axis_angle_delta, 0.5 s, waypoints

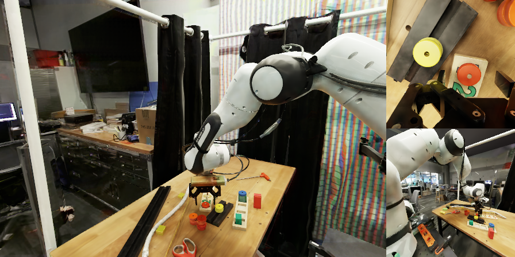R 647 -63 25, -1 0 -100, 68 73 0, 74. Camera 108 480 561, 72 -65 -22, -68 -73 -5

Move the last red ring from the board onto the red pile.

position: -0.1 -0.1 0.1; rotation: -0.29 -0.71 0.65 0.6; gripper: 3.0
